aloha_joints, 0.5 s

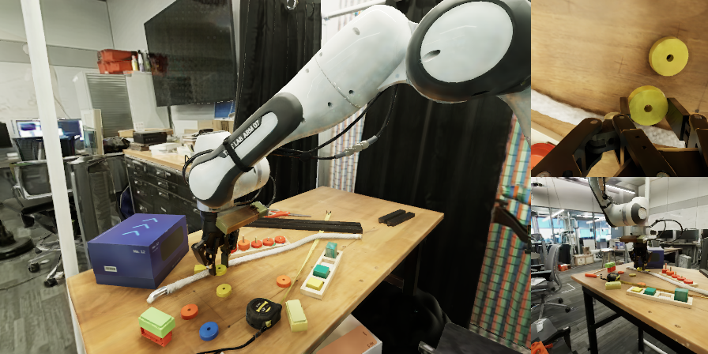R joints 16 26 -2 -104 2 132 4, 637 165 43, 2 0 -100, -15 99 0, 36. Camera 115 474 432, 71 -66 -25, -68 -73 -3
[0.287, 0.446, -0.039, -1.809, 0.042, 2.298, 0.077, 0.43]

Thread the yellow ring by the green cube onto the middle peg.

[0.049, 0.356, -0.025, -1.801, 0.042, 2.167, -0.720, 0.01]
